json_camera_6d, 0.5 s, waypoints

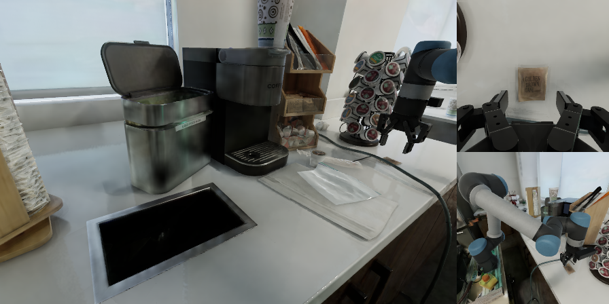R 539 -21 720, -4 91 42, 45 39 -80, 62. Camera 320, 4 -91 -41
{"arm": {"position": [0.539, -0.021, 0.720], "rotation": [0.890, -0.160, 0.427, 0.455, 0.387, -0.802], "gripper": 0.062}}

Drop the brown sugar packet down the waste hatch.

{"arm": {"position": [0.540, 0.017, 0.738], "rotation": [0.890, -0.158, 0.427, 0.454, 0.386, -0.803], "gripper": 0.062}}
